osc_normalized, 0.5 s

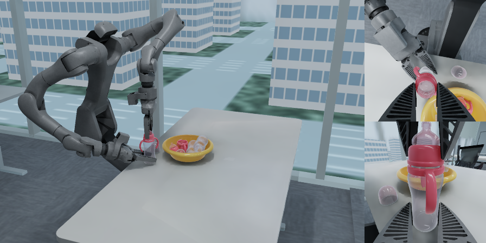R 274 -98 28, 68 65 -34, 69 -72 1, 65. L 267 -104 154, 0 0 -100, -18 98 0, 49. Camera 1001 -1674 848, -32 88 -34, 94 34 0

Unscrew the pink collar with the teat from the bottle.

[0.000, 0.000, 0.000, 0.000, 0.000, 0.000, 0.22, -0.002, 0.002, 0.005, -0.007, 0.002, 0.583, 0.29]
